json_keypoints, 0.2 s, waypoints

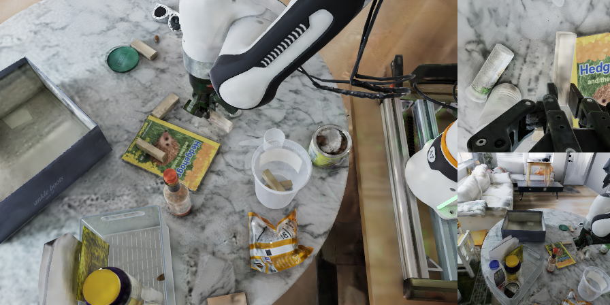R 508 -99 90, 4 0 -100, 53 85 2, 15. Camera 428 365 816, 3 -45 -89, -100 -7 0
{"arm": {"points": [503.0, -98.7, 210.2, 498.6, -114.3, 90.0, 517.3, -84.2, 90.6]}}

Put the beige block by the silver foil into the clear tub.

{"arm": {"points": [459.2, -67.8, 282.5, 466.6, -84.0, 163.4, 477.2, -66.9, 163.4]}}
